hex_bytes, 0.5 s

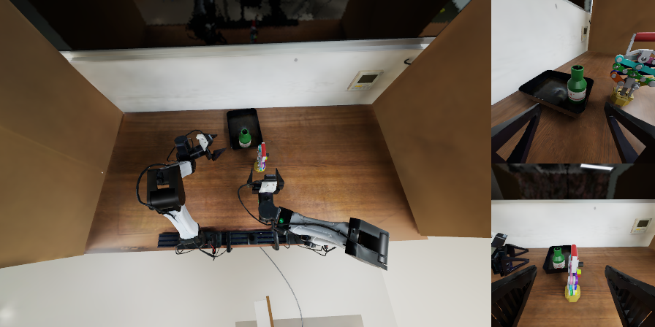R 67 668 227, 3 3 100, 100 1 -3, 96. L -140 772 417, 83 19 53, 54 0 -84, 89. Camera 910, -1 93 37, 100 1 0

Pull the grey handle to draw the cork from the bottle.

done
